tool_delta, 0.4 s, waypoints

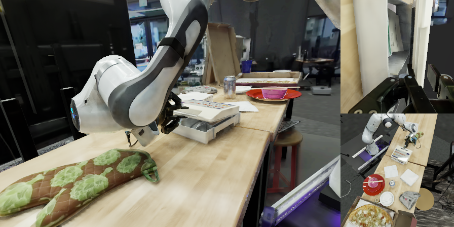R 30 193 579, 70 26 66, 19 -97 18, 27. Camera 276, -3 32 95, 100 9 0

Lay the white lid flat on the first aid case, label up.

R501496460501499500500
